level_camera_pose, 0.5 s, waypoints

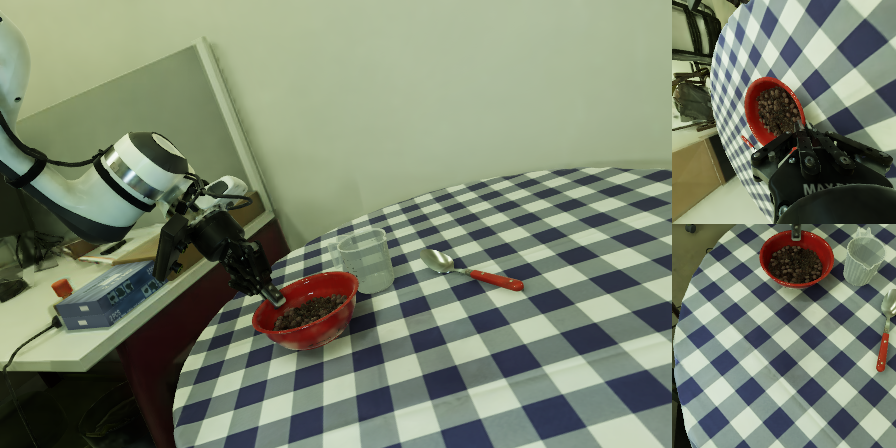R -198 294 644, 44 81 -39, -61 59 53, 6. Camera 348, -10 30 95, 95 32 0
R451573411544581461439559553006

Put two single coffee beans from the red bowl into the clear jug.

R450575412543582462439558554032
